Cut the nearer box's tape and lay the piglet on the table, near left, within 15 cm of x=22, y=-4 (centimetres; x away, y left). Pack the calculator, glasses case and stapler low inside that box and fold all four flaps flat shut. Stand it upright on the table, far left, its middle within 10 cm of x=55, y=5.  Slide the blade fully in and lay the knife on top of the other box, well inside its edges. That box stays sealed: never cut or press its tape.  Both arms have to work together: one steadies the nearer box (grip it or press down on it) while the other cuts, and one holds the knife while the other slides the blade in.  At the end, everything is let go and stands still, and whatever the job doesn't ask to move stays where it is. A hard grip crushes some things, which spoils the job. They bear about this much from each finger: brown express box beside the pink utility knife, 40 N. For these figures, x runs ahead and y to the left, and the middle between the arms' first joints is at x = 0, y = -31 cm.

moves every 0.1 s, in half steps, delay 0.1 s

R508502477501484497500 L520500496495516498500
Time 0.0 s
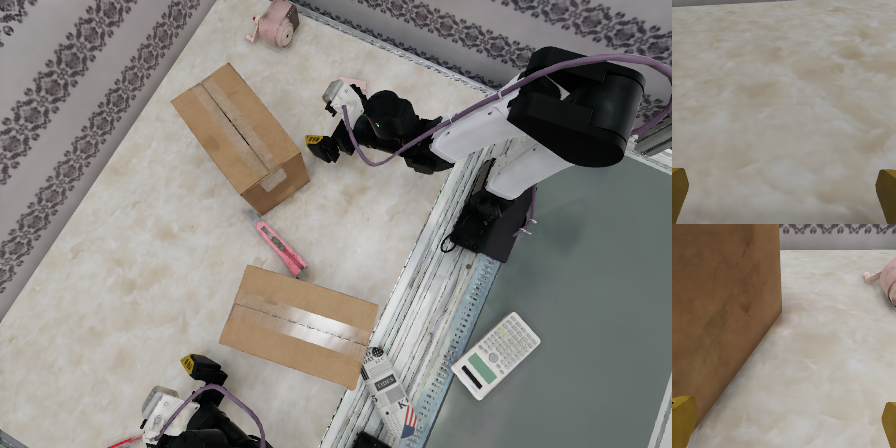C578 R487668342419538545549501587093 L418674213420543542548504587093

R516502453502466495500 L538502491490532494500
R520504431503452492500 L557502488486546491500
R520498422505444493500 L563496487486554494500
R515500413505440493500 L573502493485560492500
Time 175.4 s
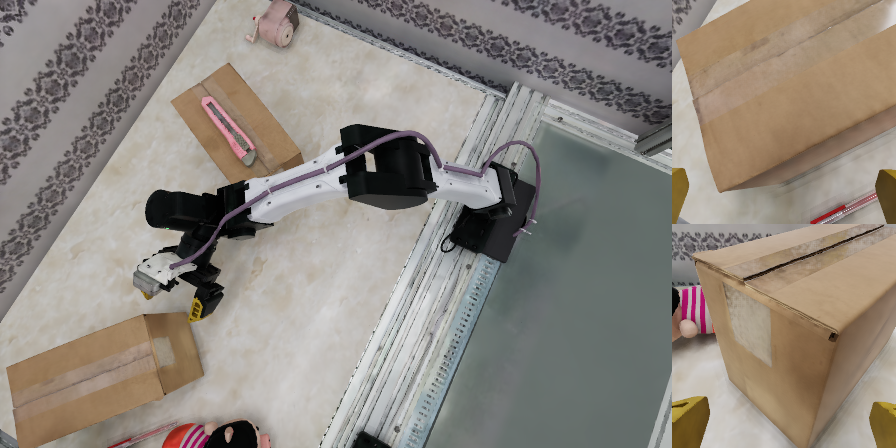C578 R424658247455529415412500547080 L386647195493569572598518492093

R501504497
L500504500
hold
hold
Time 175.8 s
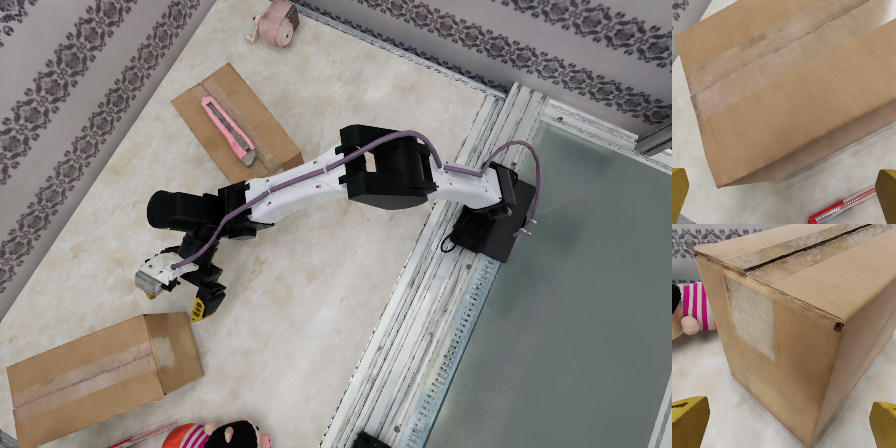C578 R424659247456530415412501547080 L386647195493570571598518491093

hold
R506506490503516496500
R512510485505532493500
R514514484509548491500
R505500475510556497500
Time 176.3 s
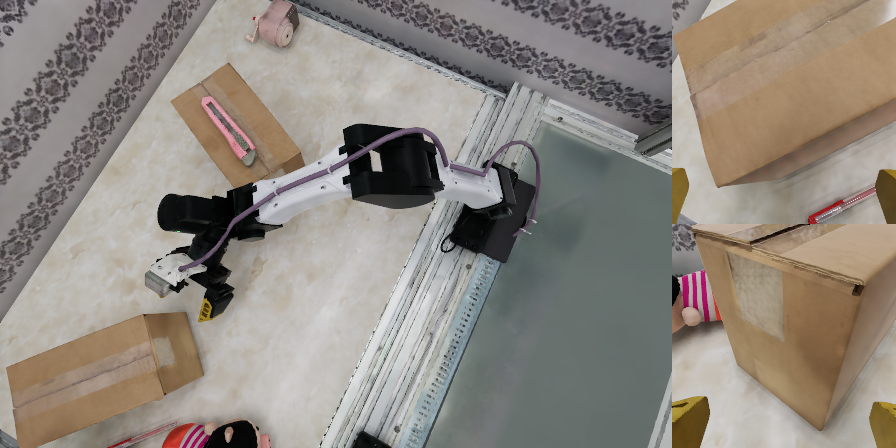C578 R428663247453534419415506552080 L386647195493570571598518491093

R495490473512562501500
R488490481512566501500
R480496483512570501495
R476502485511572499495
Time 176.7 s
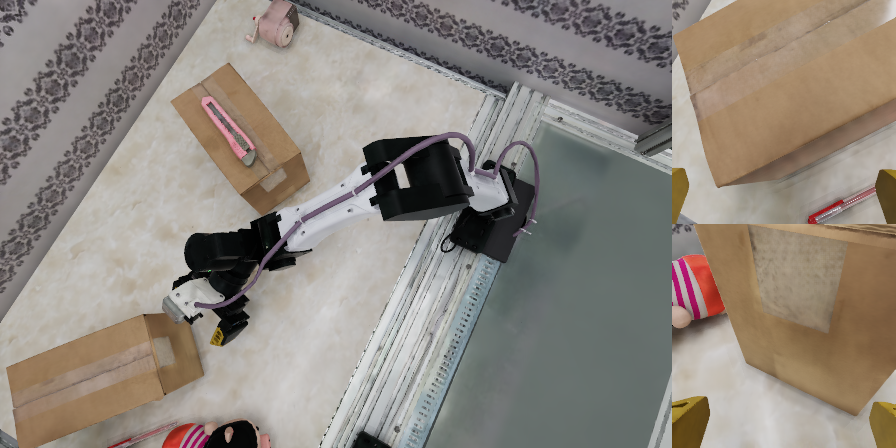C578 R433666239439544433428506569079 L386647195493570571598518491093

R469506485511572499500
R466506486511574499500
R456502494508562498500
R447502499506550499500
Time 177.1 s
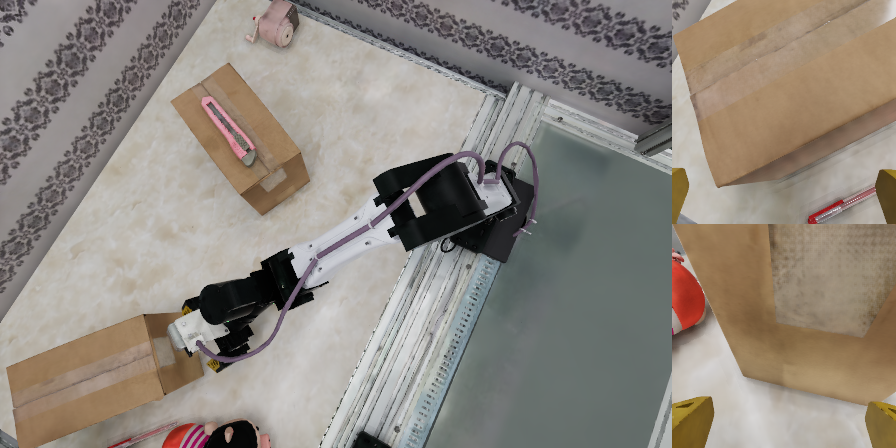C578 R433667231426549454448502585076 L386647195493570571598518491093

R444516505504534498500
R450542508506524494500
R457556509507518492500
R457550505505516493500
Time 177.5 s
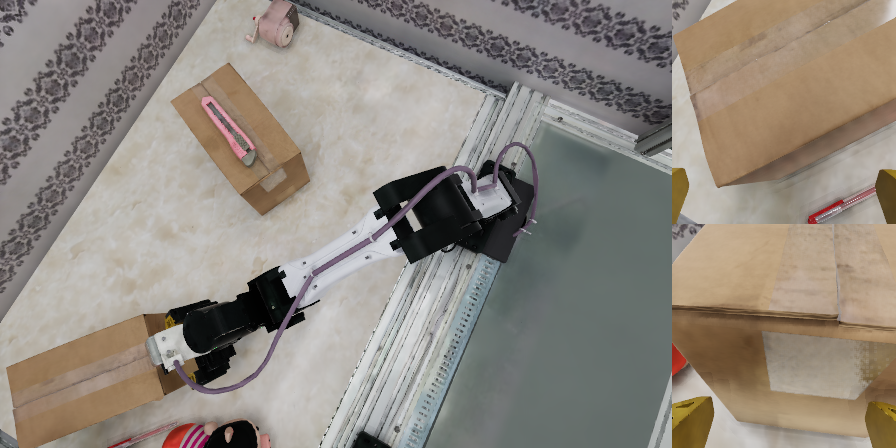C578 R426662228421548462457501590076 L386647195493570571598518491093

R454540504504514495500
R453534500504514498500
R453532500502514499500
R454532499502512499500
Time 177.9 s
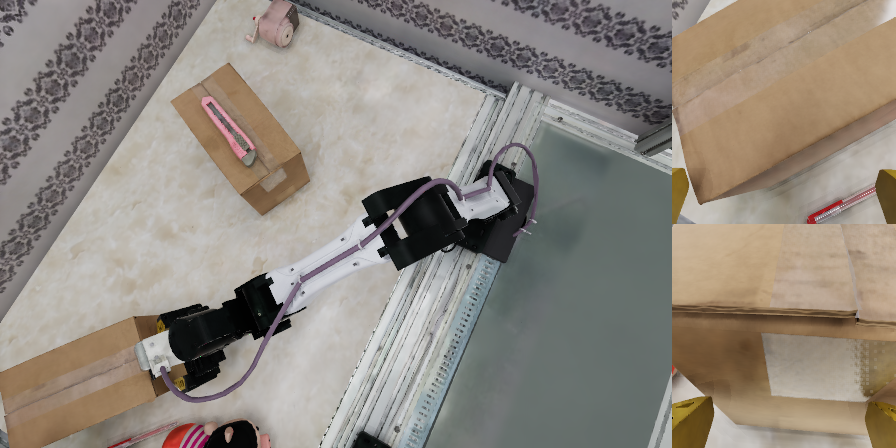C578 R422664226421550463458500591076 L386647195493570571598518491093

R463530504501512502500
R471526504499512503500
R486522512500512504500
R494516514498512505500
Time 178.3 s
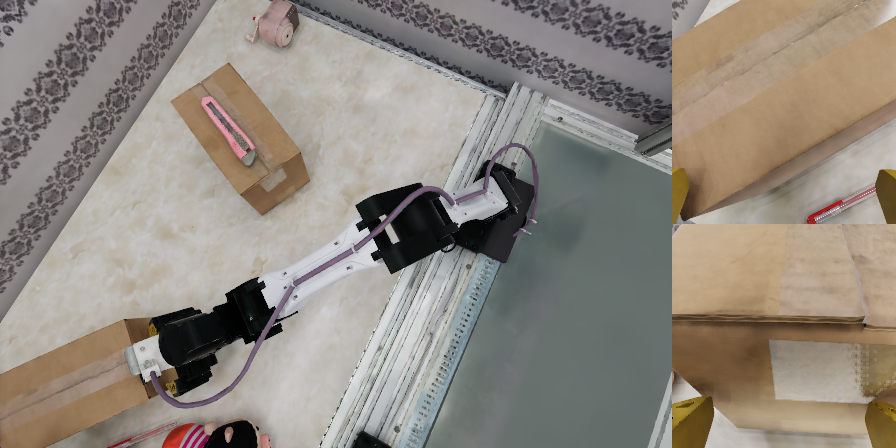C578 R419663225421550463458500591076 L386647195493570571598518491093

R506516520498512505500
R515510524500512504500
R514484522497512508500
R502450517494512514500
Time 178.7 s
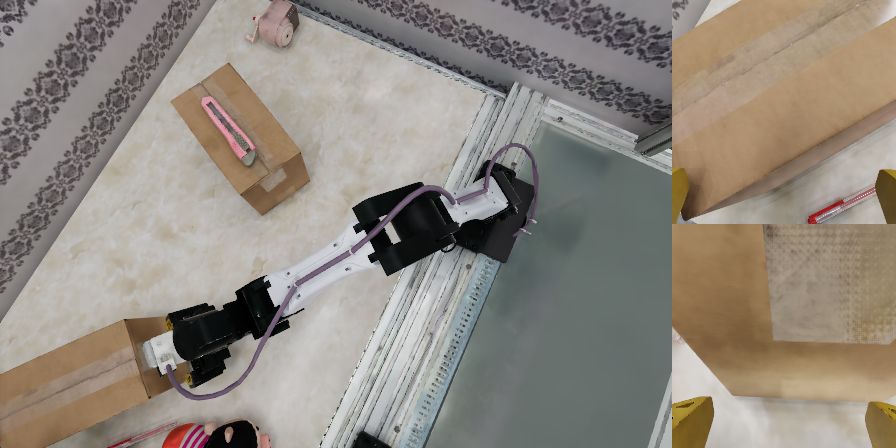C578 R424672228425556465458500591076 L386647195493570571598518491093

R494436514492512520500
R494444514493512517500
R497460515494512514500
R498470517497512511500
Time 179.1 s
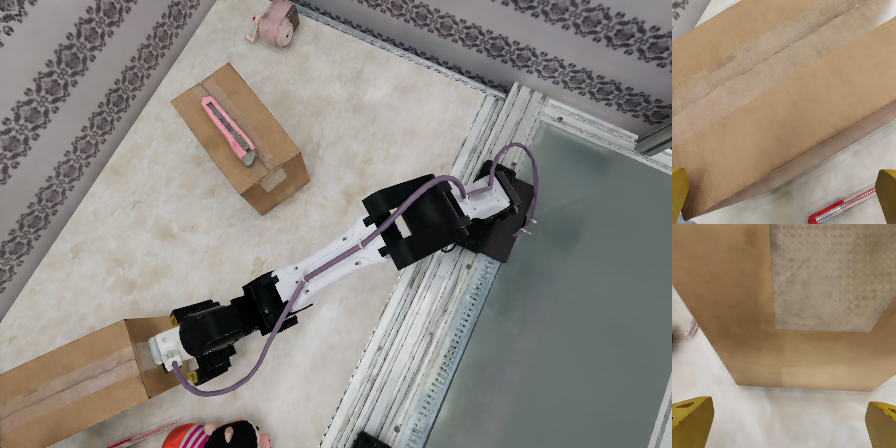C578 R426669229424554465458500591076 L386647195493570571598518491093

R497472515497512511500
R491468514495512512500
R486466512496512514500
R483466511494512514500
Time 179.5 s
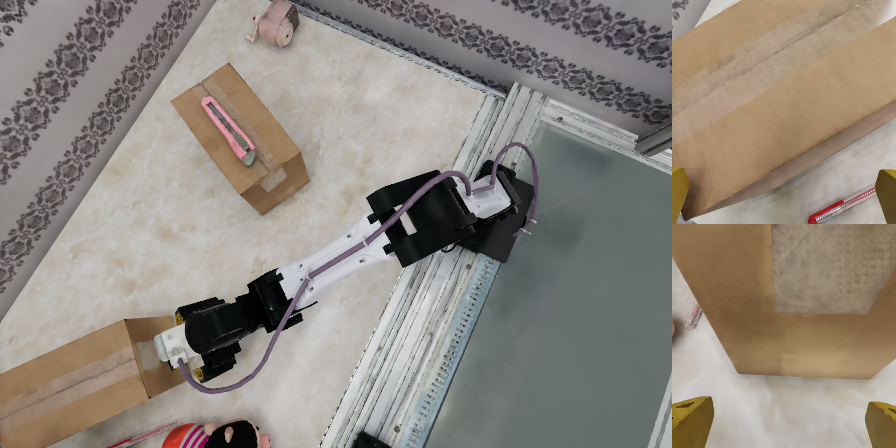C578 R428669230424555465458500591076 L386647195493570571598518491093

R482468509496512514500
R485468510496512514500
R484468508496512514500
R485470510495512512500
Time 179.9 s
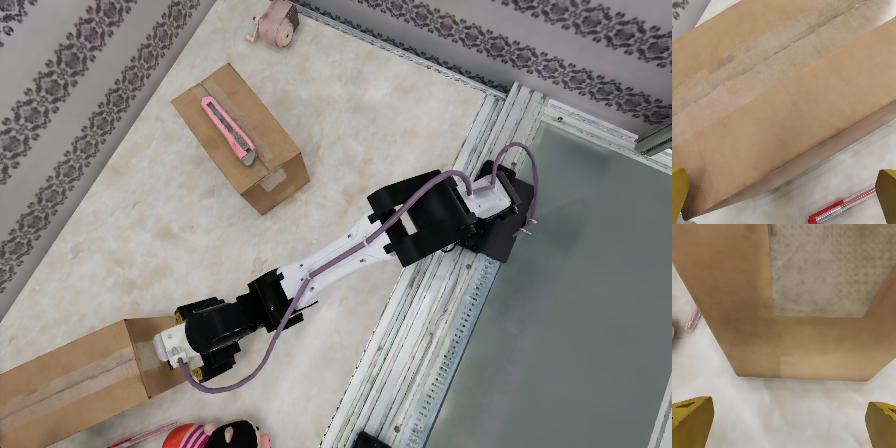C578 R428668230423554466459500591076 L386647195493570571598518491093

R489478506497508508500
R495490503497504504500
hold
hold
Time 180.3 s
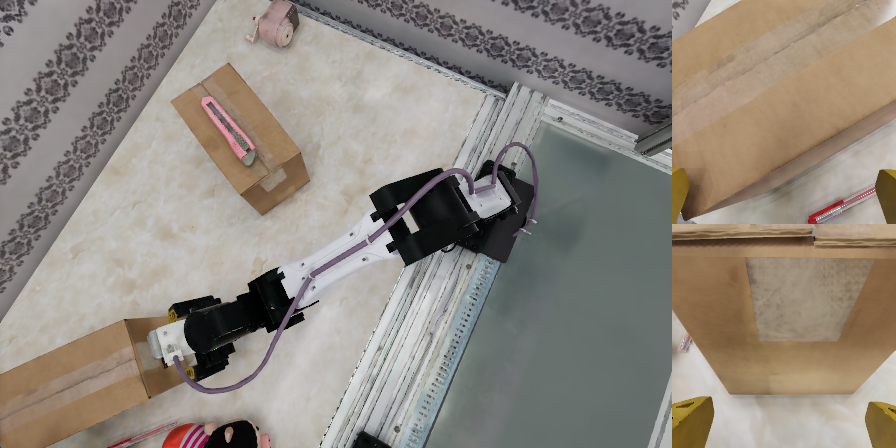C578 R426664231419549468463500593076 L386647195493570571598518491093

R502506499
R502506499
R502506499
R502504499
R502506499
R502506499
R502504499
R502506499
R502504499
R502504499
R502504499
R502504499
R502504499
R502504499
R502504499
R502504499
R500504500
R500504500
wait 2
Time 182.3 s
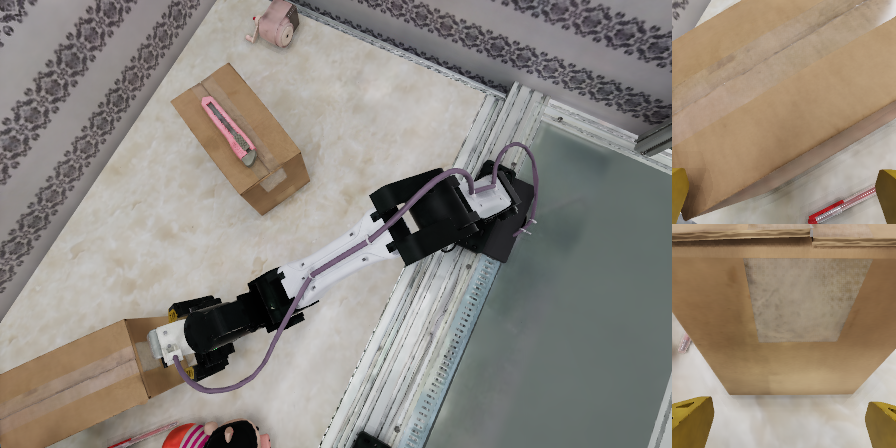C578 R426664231419549468463500593076 L386647195493570571598518491093

hold
hold
hold
hold
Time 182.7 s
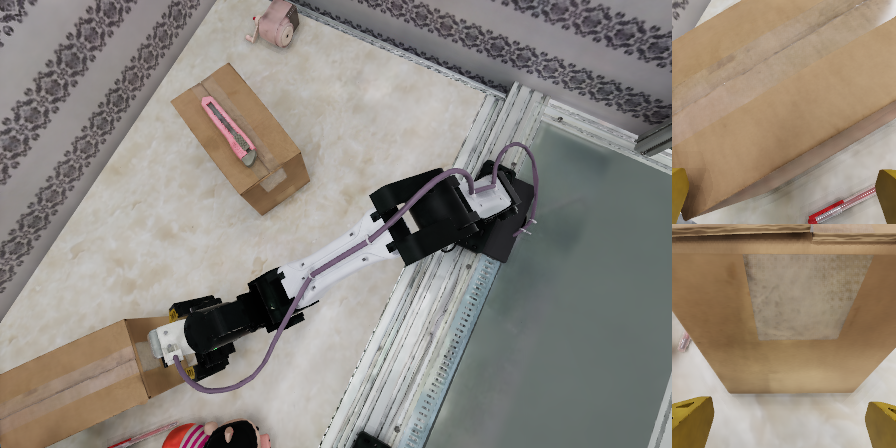C578 R426665231419550468463500593076 L386647195493570571598518491093

done
